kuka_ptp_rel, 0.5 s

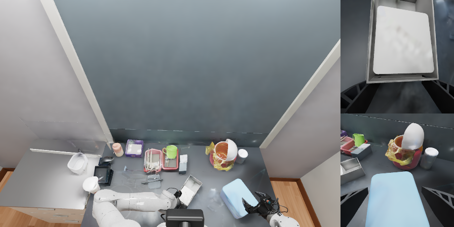R joints 5 49 -30 -121 50 8 34, 265 -411 229, 76 31 -57, 39 -92 1, 89. L joints 42 -51 7 -116 -103 26 50, 260 -14 43, 19 -35 -92, -54 -82 20, 80. Camera -61 47 1329, 65 2 -76, 3 -100 1

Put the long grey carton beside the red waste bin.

L: PTP_REL {A1 0.18, A2 -4.91, A3 -1.34, A4 4.04, A5 -0.97, A6 -2.23, A7 2.98}
L: GRIP(79.7)
